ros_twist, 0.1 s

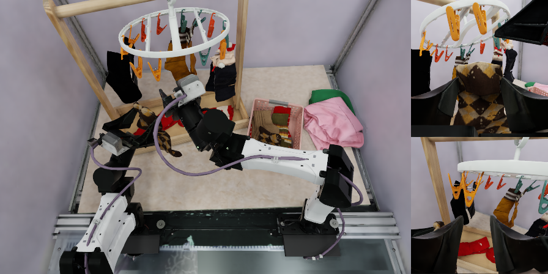R 282 133 434, 83 50 26, 52 -85 -1, 47. L 254 219 350, 69 -44 57, -50 -86 -5, 72. Camera -158 16 955, 48 4 -88, 0 -100 -4

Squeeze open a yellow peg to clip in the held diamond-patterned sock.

right_twist: {linear: {x: 0.014, y: 0.027, z: 0.017}, angular: {x: 0.18, y: -0.17, z: -0.06}}
right_gripper: {position: 0.048}
left_twist: {linear: {x: 0.000, y: 0.000, z: 0.000}, angular: {x: 0.00, y: 0.00, z: 0.00}}
left_gripper: {position: 0.062}
